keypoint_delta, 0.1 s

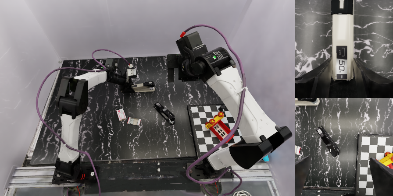R 136 522 442, -3 75 66, 100 -1 5, 92. L -101 804 595, 82 57 9, 11 0 -99, 34. Camera 835, -2 84 55, 100 2 0

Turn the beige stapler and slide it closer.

R500500500 L507508497506485521515486453
